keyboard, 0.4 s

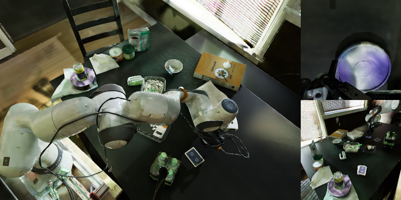R 302 1049 420, -1 100 2, -70 -2 72, 88. Camera 1086, 0 85 53, 100 0 0

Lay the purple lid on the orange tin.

-
